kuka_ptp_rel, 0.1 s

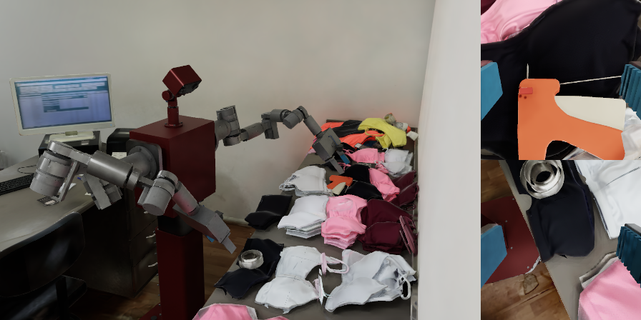R joints 31 39 130 92 -34 46 -68, 353 -266 179, 15 55 -82, 97 -26 0, 74. L joints -15 6 1 -116 -67 75 -32, 419 599 145, 62 18 -77, 4 -98 -20, 74. Torso joints 84. Base. Camera 990 -1217 848, -48 80 -34, 86 52 0

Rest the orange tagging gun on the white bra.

L: PTP_REL {A1 0.42, A2 -1.04, A3 -0.27, A4 -0.40, A5 1.24, A6 0.66, A7 -1.26}
SET_base({forward 0.0, left 0.0, turn_left 0.07})
